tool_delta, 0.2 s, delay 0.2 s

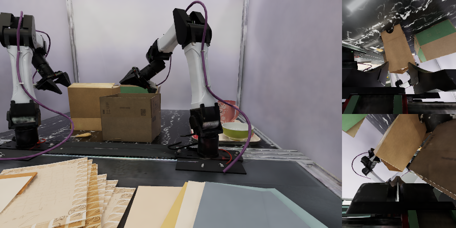R -214 38 864, -81 58 1, 40 57 -72, 0. L -512 71 914, 49 87 7, 35 -27 90, 60. Camera 250, 0 20 98, 100 0 0

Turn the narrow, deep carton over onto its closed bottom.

R544513527503490533500 L504489530504482468501
